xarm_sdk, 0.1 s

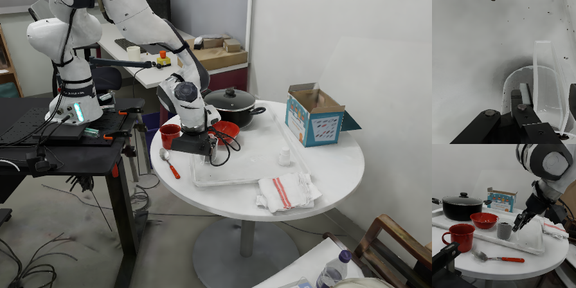R 496 -166 78, 11 42 -90, -97 25 0, 36. Camera 570 -1215 767, -2 85 -53, 100 3 1
arm.set_servo_cartesian([496.2, -165.7, 78.2, 179.7, 26.0, -104.6])
arm.set_gripper_position(343)

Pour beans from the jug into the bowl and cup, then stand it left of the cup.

arm.set_servo_cartesian([496.2, -165.9, 78.3, 179.6, 25.9, -104.7])
arm.set_gripper_position(3)
